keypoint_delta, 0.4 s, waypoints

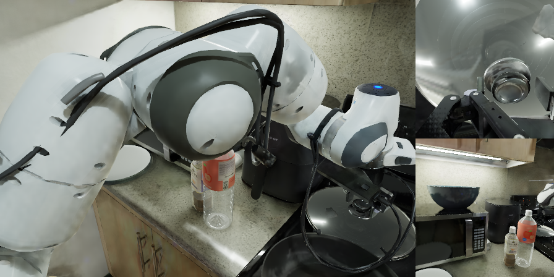R 400 498 576, 22 97 13, -51 0 86, 62. Camera 618, 0 46 89, 100 0 0

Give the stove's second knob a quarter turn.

R490417490572457575552451561
